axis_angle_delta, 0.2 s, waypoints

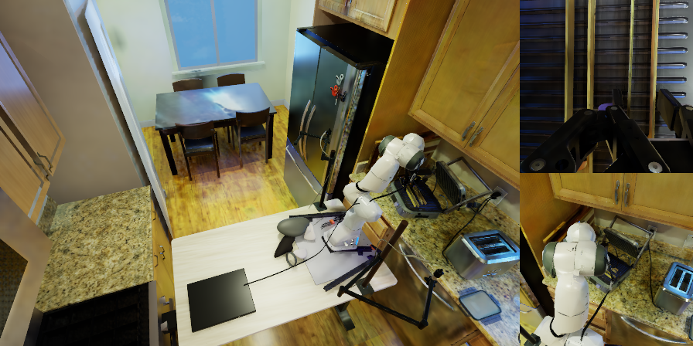R 534 144 108, -3 -32 -95, -94 32 -7, 35. Camera -834 -745 1411, 23 70 -67, 95 -31 0

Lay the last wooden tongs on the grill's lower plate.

position: -0.4 1.0 2.8; rotation: 0.73 0.65 0.19 0.5; gripper: 3.5
